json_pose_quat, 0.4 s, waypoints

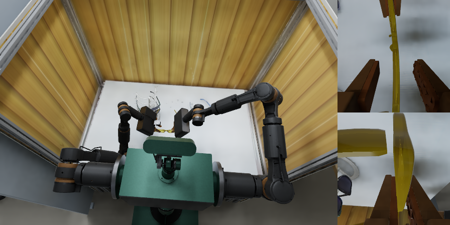R 343 -10 159, 0 41 -91, -100 -8 -3, 6. L 340 71 176, 1 -63 -78, -100 5 -5, 27. Camera -179 0 1198, 53 2 -85, 7 -100 2
{"right": {"position": [0.343, -0.010, 0.159], "rotation": [0.156, -0.720, 0.661, 0.144], "gripper": 0.006}, "left": {"position": [0.340, 0.071, 0.176], "rotation": [0.226, 0.645, -0.687, 0.247], "gripper": 0.027}}

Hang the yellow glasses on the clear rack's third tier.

{"right": {"rotation": [0.156, -0.720, 0.660, 0.144], "gripper": 0.000}, "left": {"position": [0.340, 0.071, 0.160], "rotation": [0.229, 0.646, -0.686, 0.244], "gripper": 0.019}}
